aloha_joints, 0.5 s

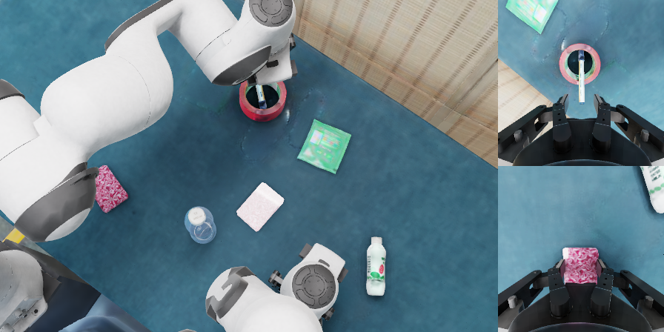R joints 4 5 -3 -172 7 177 -51, 300 -254 18, 0 0 -100, -1 -100 0, 54. L joints -34 31 18 -103 0 136 69, 647 71 135, 11 13 -98, -73 68 1, 45. Camera 184 -212 1374, 21 14 -97, 55 -84 0
[-0.602, 0.535, 0.320, -1.795, 0.006, 2.373, 1.203, 0.53, 0.065, 0.091, -0.049, -2.999, 0.130, 3.085, -0.883, 0.63]

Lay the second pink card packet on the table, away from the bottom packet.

[-0.573, 0.553, 0.303, -1.787, -0.025, 2.384, 1.237, 0.53, 0.065, 0.092, -0.049, -2.999, 0.130, 3.085, -0.883, 0.99]
